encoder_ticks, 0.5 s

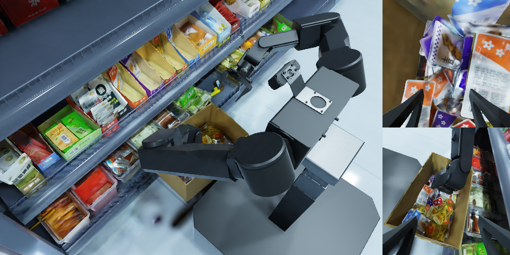R joints -57 58 76 -110 -38 43 10, 325 -116 552, 3 81 -58, 94 17 28, 83. L joints 57 -16 -114 70 -113 21 73, 316 113 272, -26 30 -92, 97 9 -24, 61. Camera -86 559 1455, 38 -42 -83, -74 -67 0
1399,2705,2913,797,1611,2538,2162,83,2695,1865,757,2840,766,2281,2874,61

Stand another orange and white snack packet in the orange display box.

1399,2705,2913,797,1611,2538,2162,84,2689,1862,757,2861,766,2273,2875,61
